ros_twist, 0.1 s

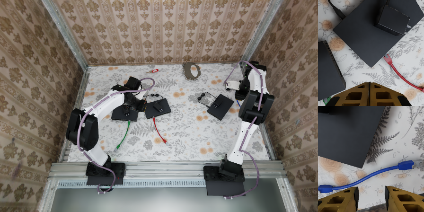R 446 -439 75, 5 0 -100, 96 -26 5, 30. L 318 129 112, 17 -31 -93, -35 -91 24, 0. Camera -161 -9 975, 50 5 -86, 4 -100 -3

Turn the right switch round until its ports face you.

right_twist: {linear: {x: -0.022, y: -0.033, z: -0.014}, angular: {x: 0.03, y: 0.02, z: 0.54}}
right_gripper: {position: 0.030}
left_twist: {linear: {x: 0.000, y: 0.000, z: 0.000}, angular: {x: 0.00, y: 0.00, z: 0.00}}
left_gripper: {position: 0.000}
